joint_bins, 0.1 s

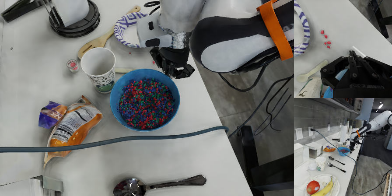R joints -18 26 2 -109 0 135 -72, 608 -175 15, 1 0 -100, -82 57 -1, 6. Camera 655 169 539, 2 -46 -89, -100 -6 1

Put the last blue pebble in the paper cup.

129 124 126 133 130 119 133 0
